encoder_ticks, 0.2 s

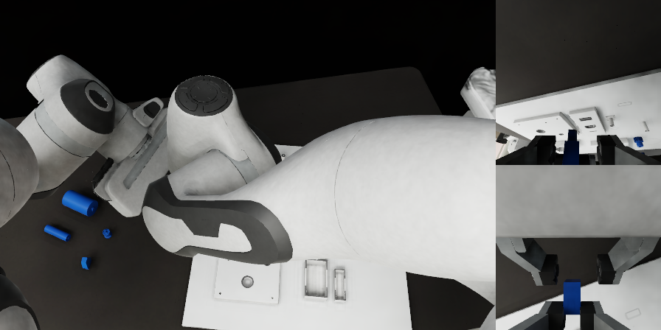R joints 11 15 17 -124 0 147 18, 521 36 98, 10 14 -99, 82 -58 0, 11. L joints 1 27 -10 -105 -36 104 -1, 543 61 93, -42 -58 -70, 82 -57 -2, 32. Camera 143 7 765, 53 -9 -85, -18 -98 0
2170,2216,2244,637,2044,3721,2249,11,2062,2358,1937,856,1635,3231,2042,32

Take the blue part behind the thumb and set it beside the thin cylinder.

2170,2216,2244,637,2044,3721,2249,0,2062,2346,1935,833,1628,3249,2052,32
